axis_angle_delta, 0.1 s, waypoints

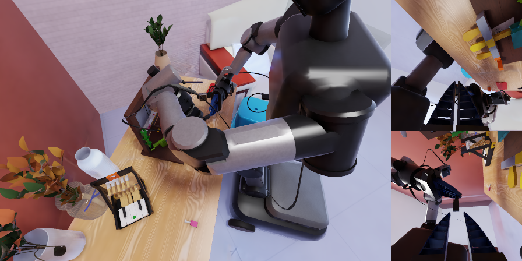R 267 -59 202, 17 97 18, -13 20 -97, 28. L 302 14 211, -44 -23 -87, 76 -61 -22, 5. Camera 220 458 796, 13 -55 -83, -97 -22 -1

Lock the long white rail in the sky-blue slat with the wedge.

right position: 0.2 0.7 0.3; rotation: 0.71 -0.68 0.19 1.0; gripper: 2.7
left position: 0.0 0.0 0.1; rotation: 0.44 -0.75 -0.50 0.1; gripper: 0.0
